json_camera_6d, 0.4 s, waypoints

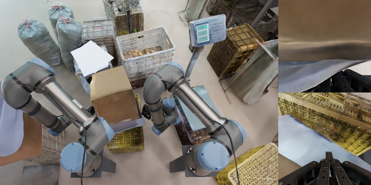R 20 179 1327, -63 34 70, 29 94 -20, 1. L -295 264 1290, 72 50 48, 25 47 -85, 1. Camera 1733, -2 -47 -88
{"right": {"position": [0.020, 0.179, 1.327], "rotation": [0.719, -0.082, 0.690, 0.295, 0.935, -0.196], "gripper": 0.001}, "left": {"position": [-0.295, 0.264, 1.290], "rotation": [0.649, -0.731, -0.212, 0.247, 0.465, -0.850], "gripper": 0.001}}

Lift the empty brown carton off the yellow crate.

{"right": {"position": [0.016, 0.164, 1.314], "rotation": [0.718, -0.076, 0.692, 0.282, 0.941, -0.189], "gripper": 0.001}, "left": {"position": [-0.296, 0.248, 1.279], "rotation": [0.647, -0.733, -0.211, 0.247, 0.464, -0.851], "gripper": 0.001}}
